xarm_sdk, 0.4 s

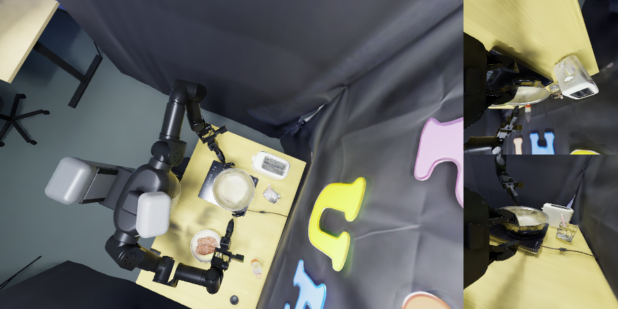R 430 -11 142, -2 85 -53, 28 -50 -82, 38. L 229 333 140, 72 -44 -53, 30 -49 82, 35. Camera 337 202 1446, -6 14 -99, 93 38 0
right.set_servo_cartesian([429.7, -11.5, 141.9, -122.9, -13.4, 9.8])
right.set_gripper_position(352)
left.set_servo_cartesian([229.0, 332.7, 140.5, 123.0, -13.0, 50.2])
left.set_gripper_position(318)

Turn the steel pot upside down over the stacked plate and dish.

right.set_servo_cartesian([435.7, -2.4, 139.7, -122.6, -13.4, 11.0])
right.set_gripper_position(345)
left.set_servo_cartesian([232.5, 325.8, 137.2, 122.9, -13.1, 51.2])
left.set_gripper_position(325)
